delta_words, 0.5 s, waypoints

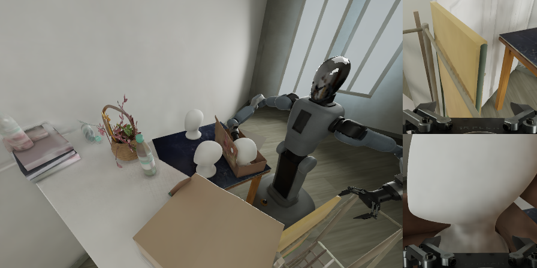R 311 915 977, 9 37 -93, -100 1 -10, 98. L 659 718 405, -83 56 -4, -5 0 100, 103. Camera 1010, 0 59 80, 100 0 0

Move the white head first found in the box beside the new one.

R left 70 up 53 away 38 tipaway 5 cw 10 open 4
